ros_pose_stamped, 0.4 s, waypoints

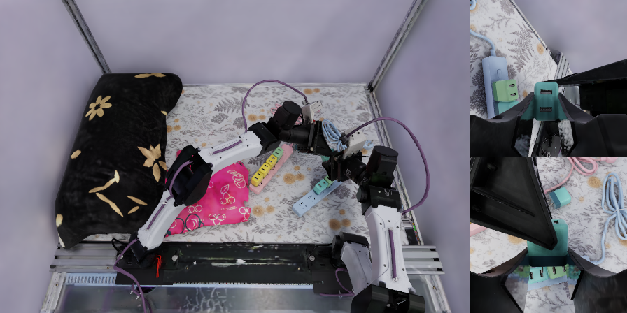R 264 -277 174, 81 39 -43, 43 -90 0, 41. L 289 -266 189, 0 -95 -31, -51 -27 82, 26. Camera -181 3 952, 51 2 -86, 1 -100 -2
right_pose: {position: {x: 0.2635, y: -0.2771, z: 0.1741}, orientation: {x: -0.825, y: -0.185, z: -0.520, w: 0.118}}
right_gripper: {position: 0.0409}
left_pose: {position: {x: 0.2887, y: -0.2664, z: 0.1885}, orientation: {x: 0.779, y: -0.215, z: 0.158, w: 0.567}}
left_gripper: {position: 0.0264}

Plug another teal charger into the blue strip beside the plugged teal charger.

right_pose: {position: {x: 0.2634, y: -0.2765, z: 0.1741}, orientation: {x: -0.824, y: -0.188, z: -0.520, w: 0.120}}
right_gripper: {position: 0.0603}
left_pose: {position: {x: 0.2887, y: -0.2664, z: 0.1905}, orientation: {x: 0.778, y: -0.215, z: 0.158, w: 0.569}}
left_gripper: {position: 0.0000}
